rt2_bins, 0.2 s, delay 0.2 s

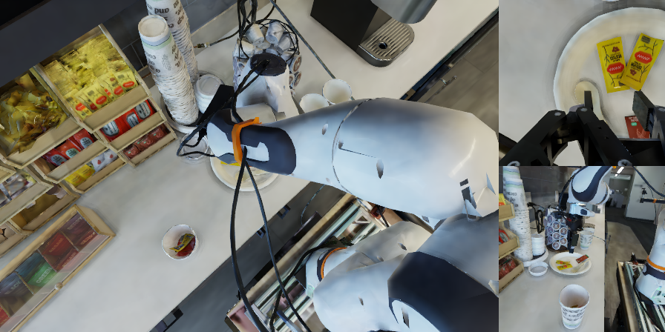R 411 -27 107, 3 21 -98, 42 -89 -18, 45. Camera 176 153 882, 23 -21 -95, -68 -74 0

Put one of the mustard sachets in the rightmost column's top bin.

0 129 125 123 123 130 123 125
